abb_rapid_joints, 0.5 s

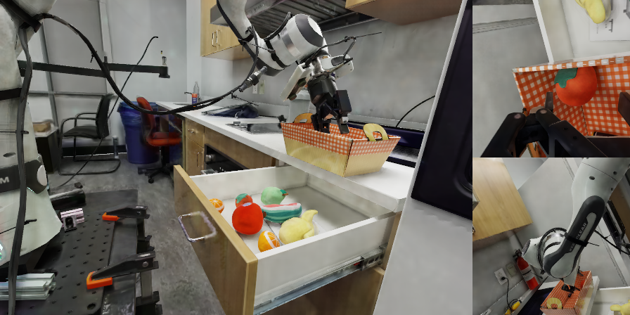R joints 14 36 -6 -85 -32 111 35, 688 -18 287, -2 -57 -82, 18 81 -56, 69. Camera 220 -471 388, 37 89 -27, 93 -37 5
MoveAbsJ [14.2,36.1,-6.1,-85.5,-32.4,110.8,34.6], vmax, fine, tool0;
g_MoveTo 69.4;

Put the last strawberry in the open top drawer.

MoveAbsJ [11.5,39.3,-6.4,-87.0,-33.9,116.3,35.1], vmax, fine, tool0;
g_MoveTo 68.9;
